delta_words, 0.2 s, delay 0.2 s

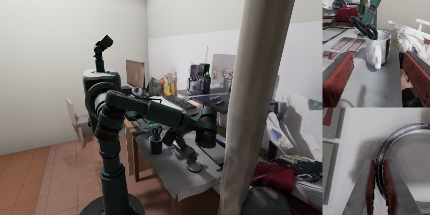R 174 659 847, 37 90 23, 53 0 -85, 7. L -140 528 1133, 57 21 -79, -81 -1 -59, 46. Camera 680, 0 34 94, 100 0 0

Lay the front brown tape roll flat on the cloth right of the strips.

R right 0 open 17 L right 0 close 1
